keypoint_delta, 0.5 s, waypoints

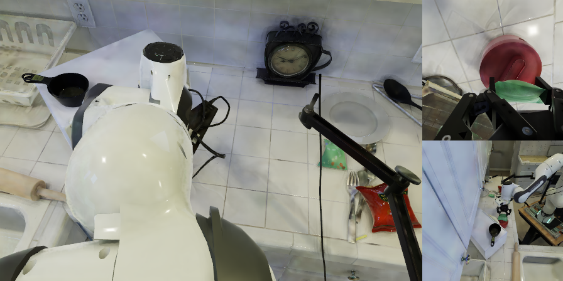R -126 723 490, -13 99 5, -37 0 -93, 61. Camera 840, 0 80 59, 100 0 0

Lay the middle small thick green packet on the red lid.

R502527500484500462514499536
